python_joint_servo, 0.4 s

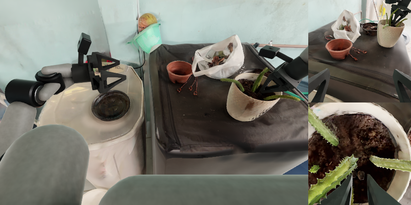R joints -85 75 -84 -100 58 41 -36, 461 -318 130, 28 25 -93, 67 -75 0, 20. L joints 13 45 32 -135 46 31 -67, 480 174 195, 36 -92 -14, -93 -37 0, 89. Torso joints 709. Base. Camera 62 59 472, 70 1 -72, 0 -100 -1
right.servo_j([-1.482, 1.311, -1.458, -1.737, 1.013, 0.714, -0.620])
right.gripper.move(0.020)
left.servo_j([0.231, 0.777, 0.563, -2.364, 0.803, 0.548, -1.168])
left.gripper.move(0.089)
torso.move(0.709)
base.move(0.000, 0.000, 0.000)

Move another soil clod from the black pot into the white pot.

right.servo_j([-1.489, 1.315, -1.458, -1.737, 1.004, 0.720, -0.655])
